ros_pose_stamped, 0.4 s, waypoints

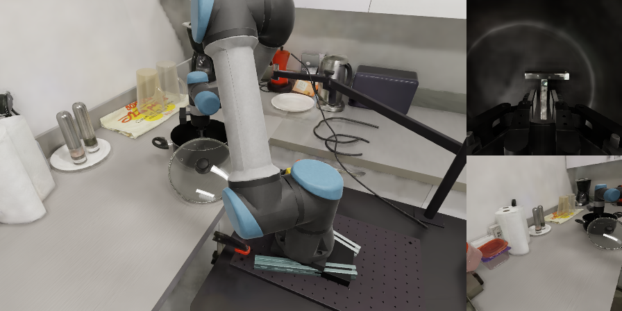R 313 495 29, 0 0 -100, 84 55 0, 20. Camera -521 -38 675, 74 35 -58, 43 -91 0
pose: {position: {x: 0.3130, y: 0.4953, z: 0.0294}, orientation: {x: -0.476, y: -0.880, z: 0.001, w: 0.001}}
gripper: {position: 0.0196}

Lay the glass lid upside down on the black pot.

pose: {position: {x: 0.3135, y: 0.4958, z: 0.0512}, orientation: {x: -0.476, y: -0.880, z: 0.001, w: 0.001}}
gripper: {position: 0.0442}
